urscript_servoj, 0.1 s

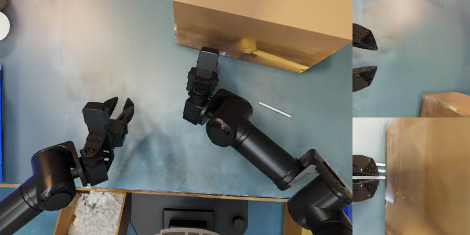R joints -31 -14 57 -84 -71 16 -68, 535 -57 11, 67 -17 -72, -23 -97 0, 4. L joints 5 58 -30 -133 77 27 55, 388 203 79, 69 -5 -72, -8 -100 0, 29. Camera 298 -3 871, 5 5 -100, 2 -100 -5
servoj([-0.5363, -0.2520, 0.9877, -1.4638, -1.2401, 0.2750, -1.1946]) # right
rq_move(243) # right
servoj([0.0823, 1.0075, -0.5220, -2.3223, 1.3400, 0.4714, 0.9678]) # left
rq_move(175) # left

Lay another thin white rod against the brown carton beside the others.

servoj([-0.5436, -0.2577, 0.9917, -1.4628, -1.2465, 0.2773, -1.1865]) # right
rq_move(202) # right
rq_move(172) # left
